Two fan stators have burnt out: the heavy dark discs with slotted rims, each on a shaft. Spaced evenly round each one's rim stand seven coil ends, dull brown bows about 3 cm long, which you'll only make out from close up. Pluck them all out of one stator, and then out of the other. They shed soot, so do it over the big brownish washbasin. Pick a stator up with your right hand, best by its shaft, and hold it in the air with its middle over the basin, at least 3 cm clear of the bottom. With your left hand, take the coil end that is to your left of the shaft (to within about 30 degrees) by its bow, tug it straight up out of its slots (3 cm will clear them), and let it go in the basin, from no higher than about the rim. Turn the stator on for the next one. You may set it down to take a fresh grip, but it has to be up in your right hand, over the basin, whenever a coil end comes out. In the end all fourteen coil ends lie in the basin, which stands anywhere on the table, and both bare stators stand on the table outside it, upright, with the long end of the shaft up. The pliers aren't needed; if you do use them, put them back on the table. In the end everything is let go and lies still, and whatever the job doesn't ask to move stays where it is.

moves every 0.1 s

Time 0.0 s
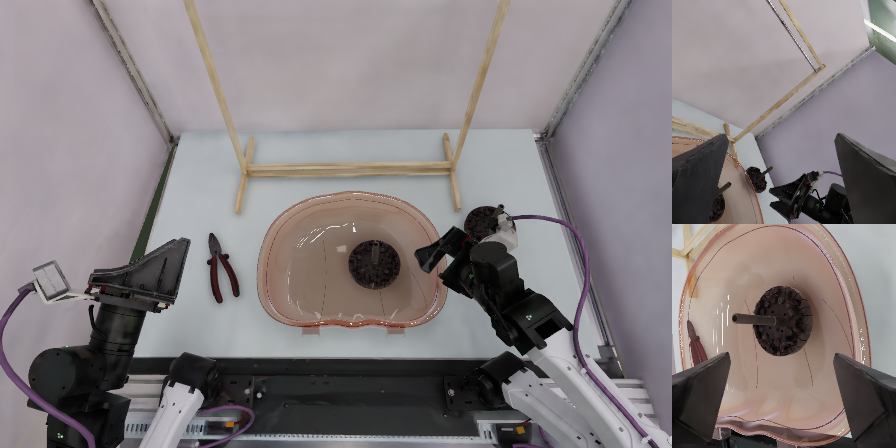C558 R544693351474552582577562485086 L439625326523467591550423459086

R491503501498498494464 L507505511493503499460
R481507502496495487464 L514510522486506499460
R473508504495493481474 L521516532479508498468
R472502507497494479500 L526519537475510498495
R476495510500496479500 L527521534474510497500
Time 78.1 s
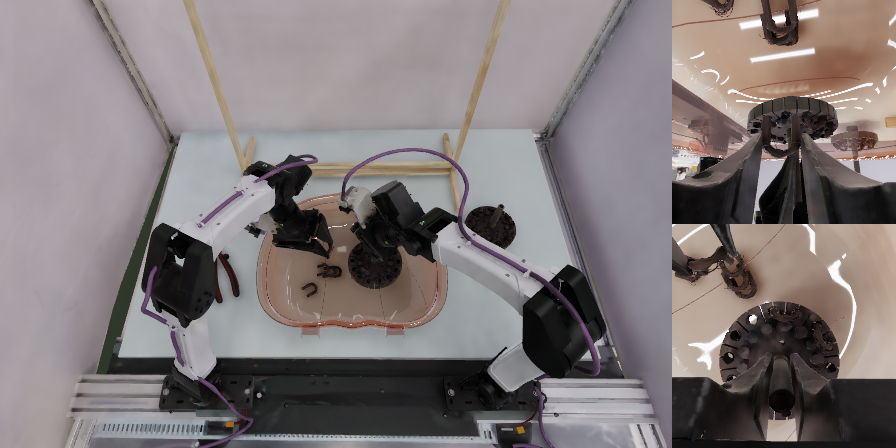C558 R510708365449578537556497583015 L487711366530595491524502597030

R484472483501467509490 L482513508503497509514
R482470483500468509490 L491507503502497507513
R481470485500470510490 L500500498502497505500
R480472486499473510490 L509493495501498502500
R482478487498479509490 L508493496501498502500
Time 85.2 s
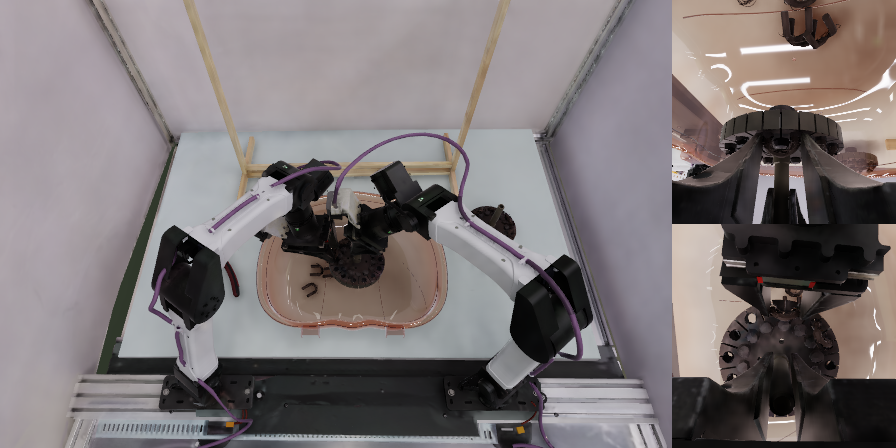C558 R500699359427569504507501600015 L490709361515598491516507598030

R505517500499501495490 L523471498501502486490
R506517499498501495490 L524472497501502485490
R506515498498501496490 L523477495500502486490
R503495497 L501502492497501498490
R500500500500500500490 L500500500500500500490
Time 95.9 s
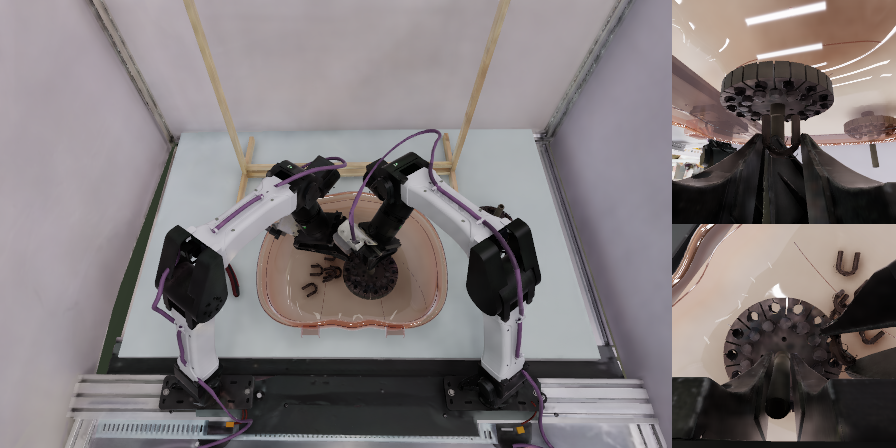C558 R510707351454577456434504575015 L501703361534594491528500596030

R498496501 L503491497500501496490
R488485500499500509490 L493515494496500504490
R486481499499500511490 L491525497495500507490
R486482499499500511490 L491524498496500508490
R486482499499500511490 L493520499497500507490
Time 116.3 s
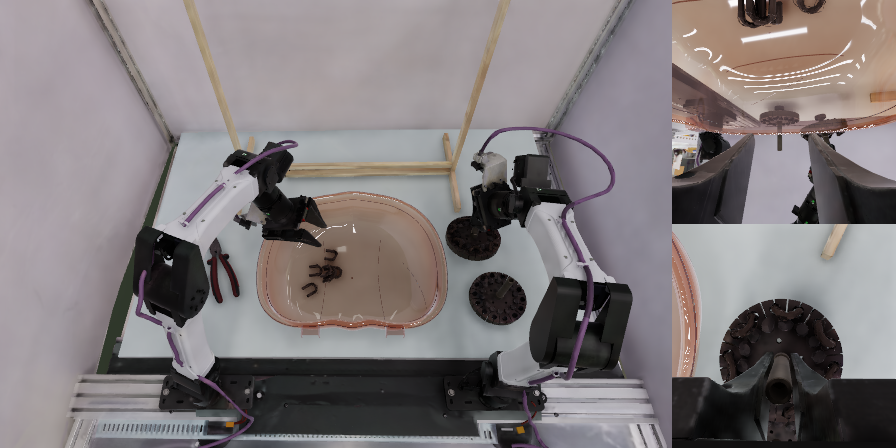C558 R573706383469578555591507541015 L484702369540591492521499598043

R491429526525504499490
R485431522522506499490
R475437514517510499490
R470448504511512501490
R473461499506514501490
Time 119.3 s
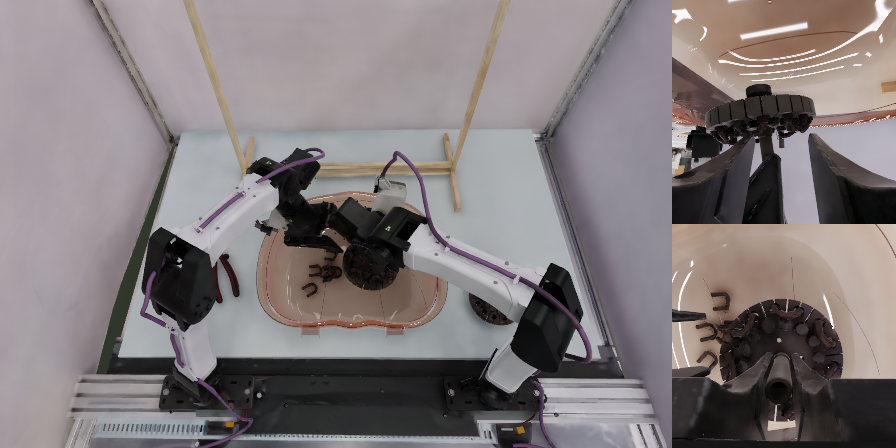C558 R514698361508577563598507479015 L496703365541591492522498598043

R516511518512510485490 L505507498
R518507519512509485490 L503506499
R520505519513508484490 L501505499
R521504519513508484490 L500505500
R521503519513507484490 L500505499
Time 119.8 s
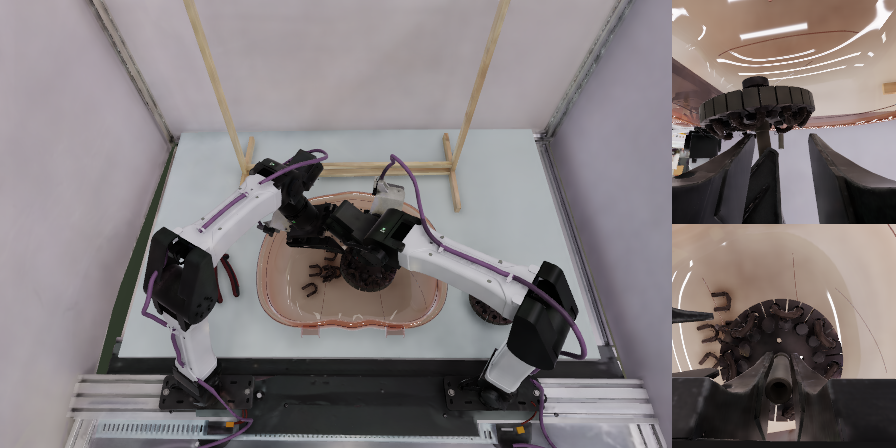C558 R513699361509577563597507477015 L497703365541591493521499598043

R521504519512507484490 L500505499
R521504519512507483490 L500504499
R521503518512507484490 L500503499
R520499517512506486490 L499502499
R519493515512506489490 L499502499
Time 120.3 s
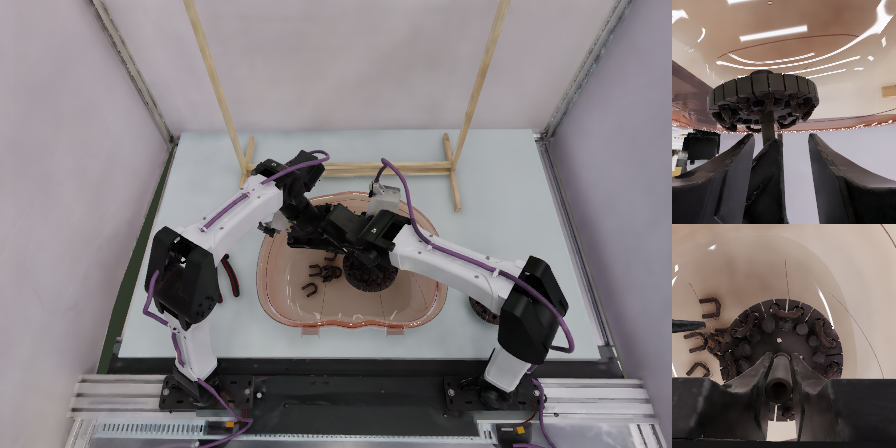C558 R514703362515576563597501476015 L497704365540591492521499598043

R519490514512505490490
R517490512511505491490
R516492510509504492490
R514492508508503493490
R512493507507503494490
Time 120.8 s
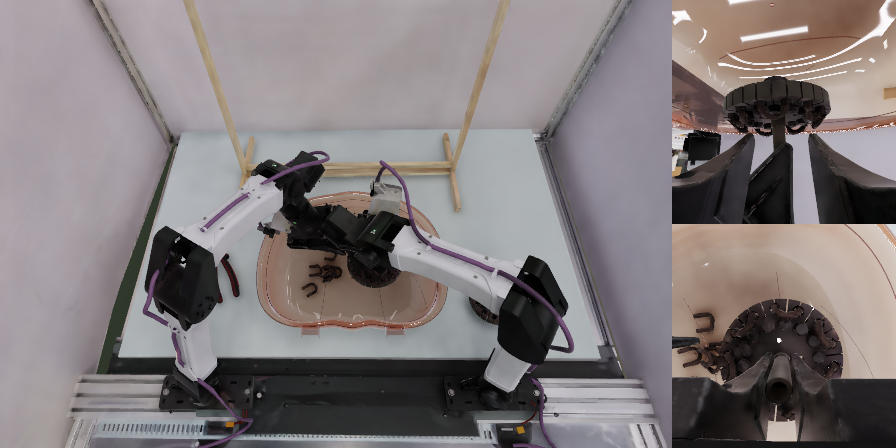C558 R516702364520571567596498473015 L497704365539592492521500598043

R509493506506502496490
R507492505505502497490
R505493503503501498490
R503495502
R502496501
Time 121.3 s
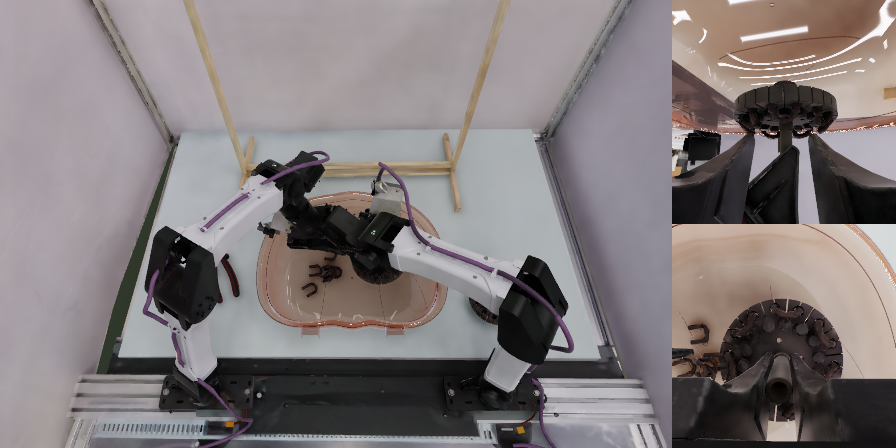C558 R518701366523568570596496472015 L497704365539592492521500598043

R501496500
R501497500
R501497500
R501497500
R501497500
R501497500
R501497500
R501497500
R501497500
R501497500
R501497500 L506505499
R500497500 L511510499
R500497500 L511511499
R500497500 L512513499
R499497501 L511513500
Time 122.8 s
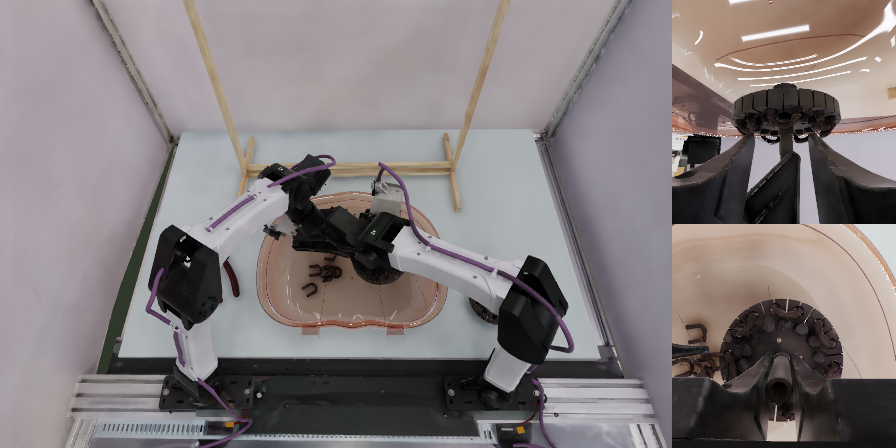C558 R518701365524568569596496472015 L500707364540591492522499598043

R499497501 L510512500
R499497501 L510512500
R499498500 L507508501
R498498500 L504509501
R499498500 L502510501
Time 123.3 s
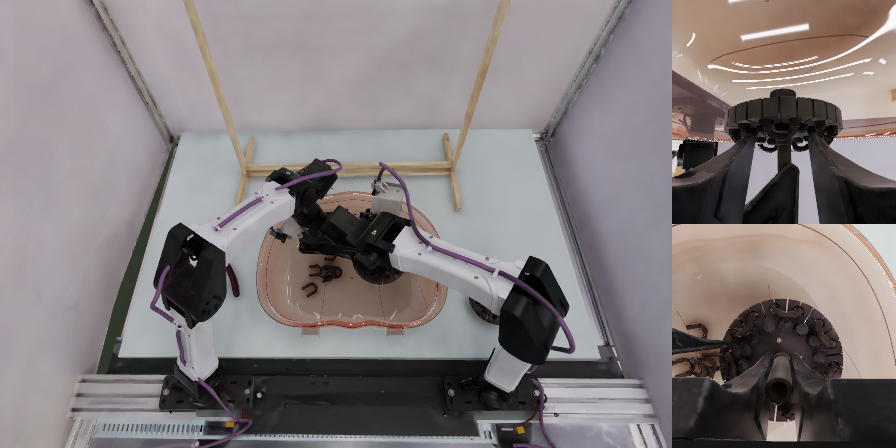C558 R519701365523568570596496472015 L503710364540591492522499598043

L501512500
L502512500
L502509500
L502507501
L501504501
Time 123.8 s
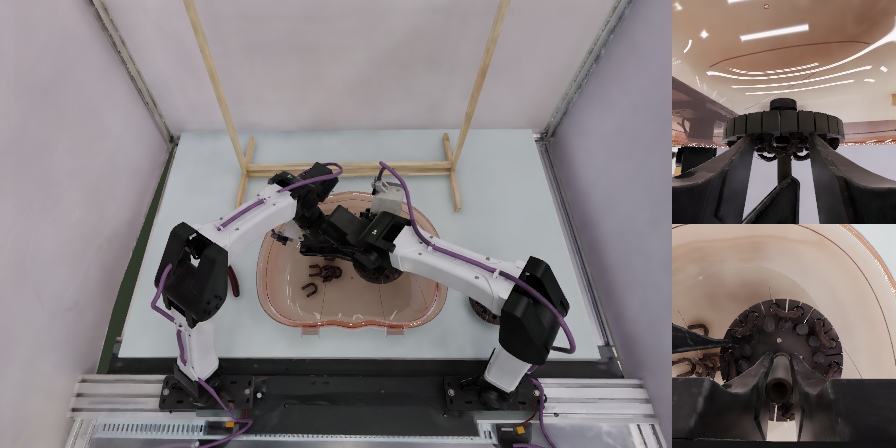C558 R518700366523568570596496472015 L503712364540591492521499598043

L500504500
L500504500
L500504500
L500503500
L500503499
L500502499
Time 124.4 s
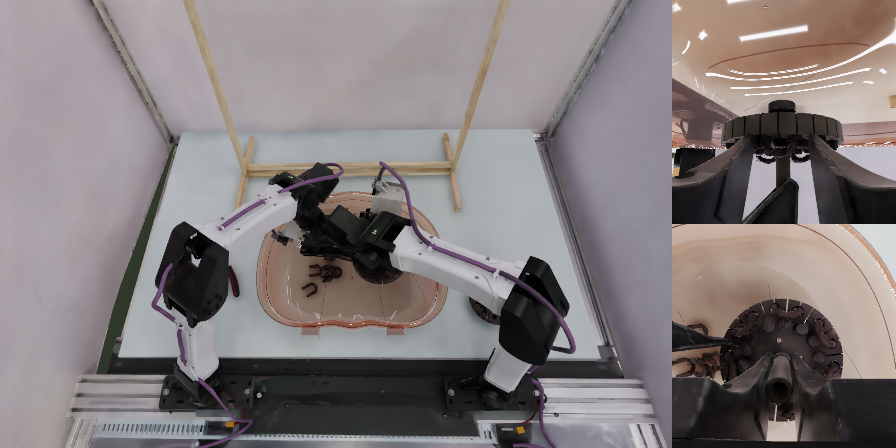C558 R519700365523568570596496472015 L503712364540591492521499598043

hold
hold
R498500501
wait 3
L499501500499500501460
L499501500499501501460
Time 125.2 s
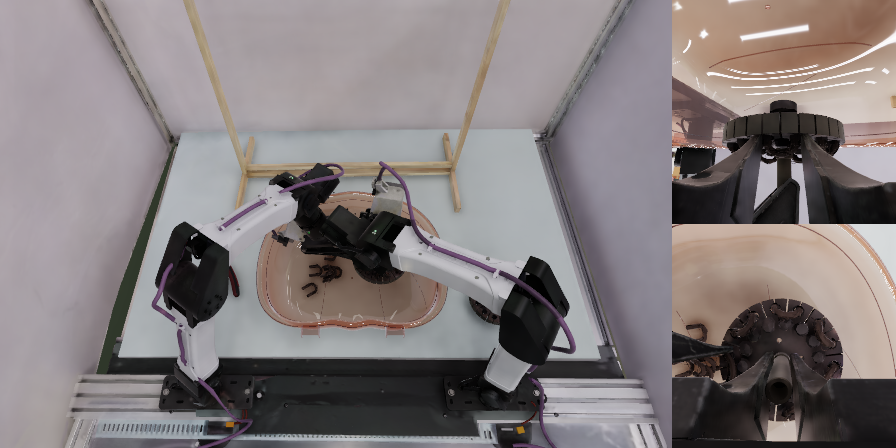C558 R519700365523568570596496472015 L504712364540591492521500598030

L499501500500501501470
L500500501500500500471
L500500502500500500471
R498503501 L500492501
R499506501 L500483501
R498509501 L500475501
R499512501 L500468501
R500512499 L501464500
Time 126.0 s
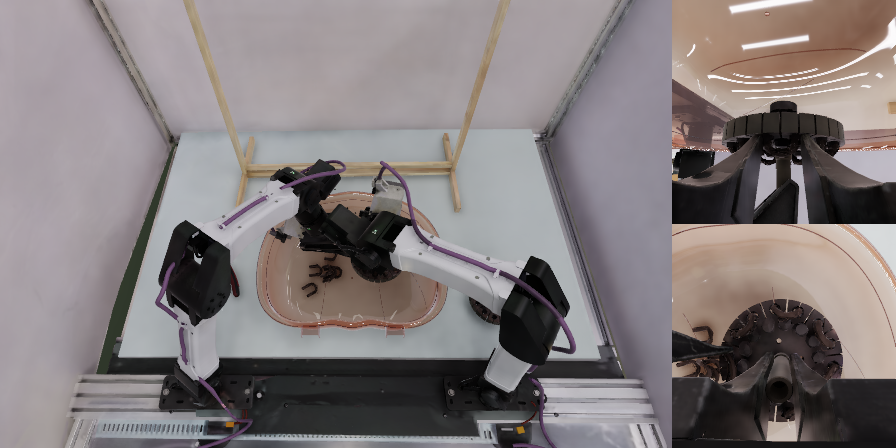C558 R518700366522567571596499472015 L502711365535593492520501598030

R502513498 L503460499501501495490
R503516497498500497490 L505463497500501493490
R504518496497500496490 L507467496500501492490
R505520496496500495490 L509469495500501491490
R505521495496500495490 L510470495500501491490
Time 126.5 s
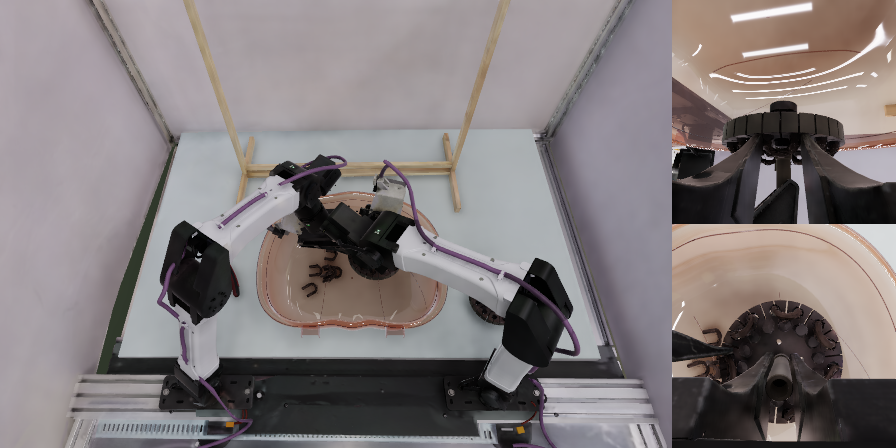C558 R517698367520566572596502472015 L501709366532595492520501598030

R505520495496500495490 L510470495500501491490
R505520495496500495490 L509470496500501491490
R506519495496500495490 L510470495500501490490
R507518494496499494490 L511471495500502489490
R508517494495499493490 L513472495500502489490
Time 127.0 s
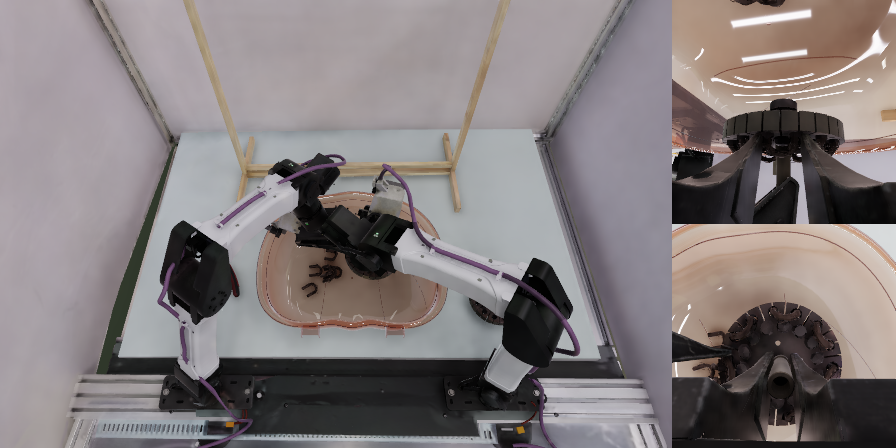C558 R516700367520565573596503471015 L500708366531595492519502598030

R508516493494499493490 L514472495500502488490
R505509494495499495490 L509483495501502492490
R497493500 L497511497
R489482505503494508490 L478534503498499513490
R487480506503488508490 L463542508499499519490
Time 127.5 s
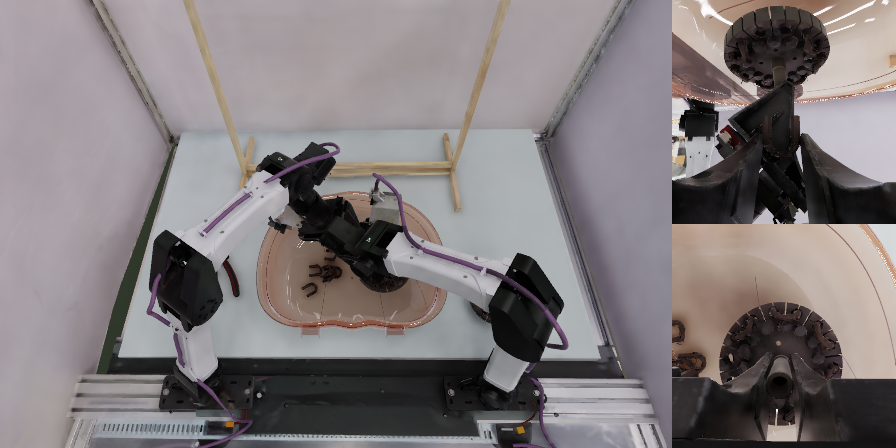C558 R520708364526568568596489474015 L504695363545589492522498598030

R487480506503484508490 L452539513501499521490
R489481504503481508490 L448544515502499521490
R491482502503480507490 L447551514502499520490
R490484503502479506490 L450556511502500518490
R487484504503483507490 L464542509503501514490
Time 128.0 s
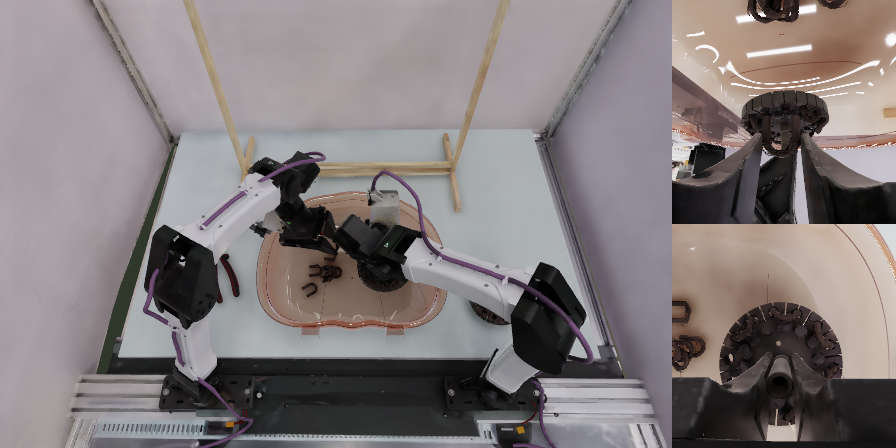C558 R520707364513570571599489492015 L490708365530595490521504598030

R482483506503480509490 L476526511505501510490
R479481506504476510490 L485514511506501508490
R477480506504471512490 L487512509504501507490
R475477506504468512490 L487512507503500507490
R472475507505466513490 L487512506503500507514
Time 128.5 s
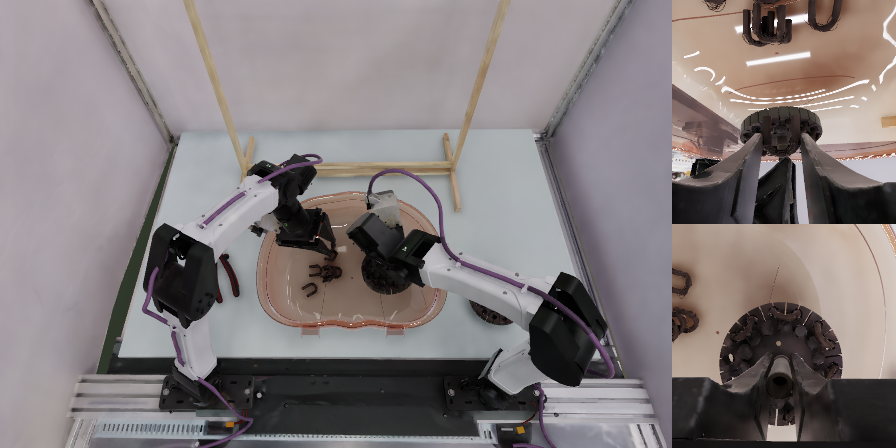C558 R521708363498573568598487516015 L488710366528596493522500598030

R468474508505465514490 L488511506502499507514
R465473508506465515490 L498504502500499503513
R463472507506467516490 L508497499499499500500
R463470507507470516490 L516493496498500498500
R463469507508476517490 L516492496498499497500
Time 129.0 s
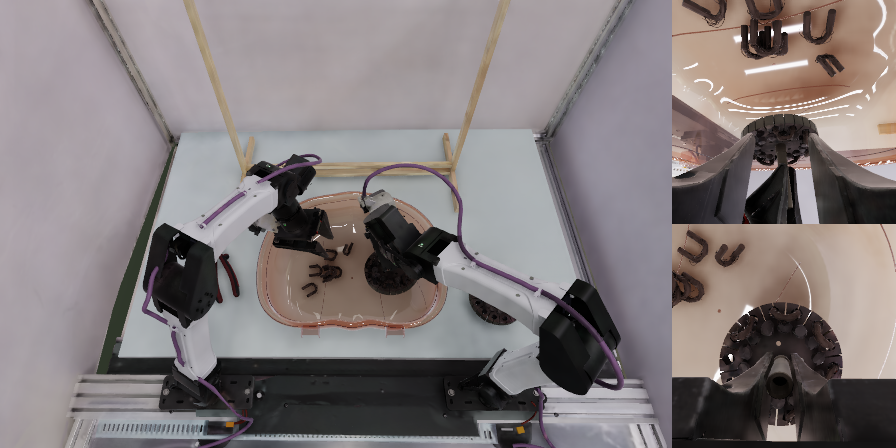C558 R521709363481577560589488543015 L487711367526597495522499598043

R464468507509481518490 L518491496498499497500
R466468508509486519490 L517492494497498497500
R467468508509489519490 L517491495496498496500
R469467509509490519490 L517491495496498496500
R469467510509491519490 L517491495496498496500
